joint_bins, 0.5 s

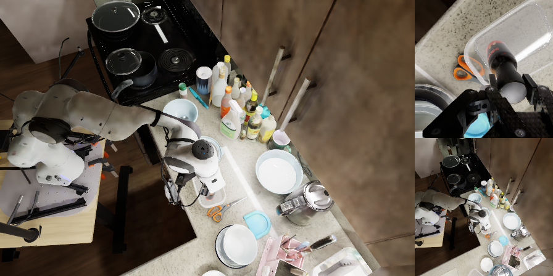R joints -12 29 -5 -93 3 128 3, 677 -208 99, 8 -4 -100, 35 94 -1, 38. Camera 620 -546 1185, 5 46 -88, 100 -9 2

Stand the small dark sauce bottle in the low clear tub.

128 129 128 127 128 129 128 0
